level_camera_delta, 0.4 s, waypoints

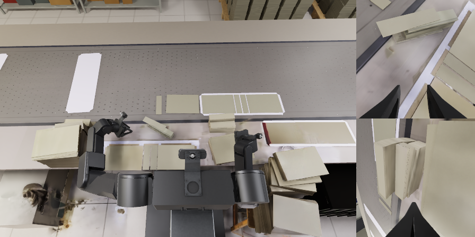R 324 1095 526, -17 74 65, 18 67 -72, 0. L -300 1129 582, 63 74 24, 57 -22 -79, 33. Camera 1249, -1 86 50, 100 1 0

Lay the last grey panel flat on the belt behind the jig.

R500500500500500501500 L527513543506532506508
